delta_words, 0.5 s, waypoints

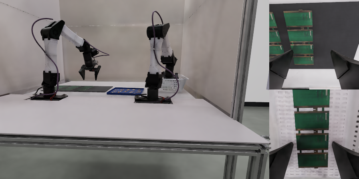R 253 204 1211, 6 78 63, 99 1 -10, 94. L -347 141 1247, 3 90 42, 99 2 -11, 94. Camera 226, 0 18 98, 100 0 0

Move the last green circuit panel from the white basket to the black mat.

R left 1 down 1 near 2 tipnear 1 open 1 L right 4 up 13 away 8 tipaway 3 ccw 1 tipright 1 open 1
